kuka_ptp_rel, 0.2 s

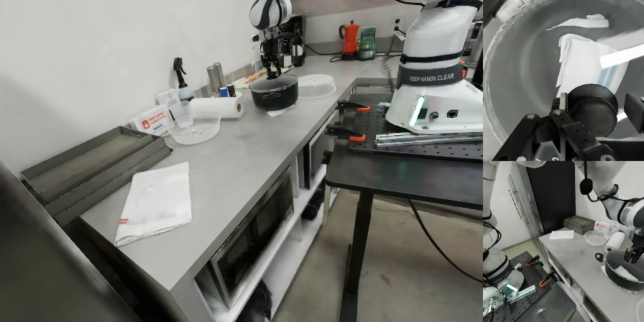R joints -41 43 5 -91 -8 134 -96, 553 -418 161, -3 -3 -100, -90 43 2, 62. Camera 113 729 472, 46 -71 -54, -88 -43 -18

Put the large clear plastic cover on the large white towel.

PTP_REL {A1 -0.08, A2 0.05, A3 0.14, A4 0.09, A5 -0.11, A6 -0.06, A7 0.07}
GRIP(62.0)
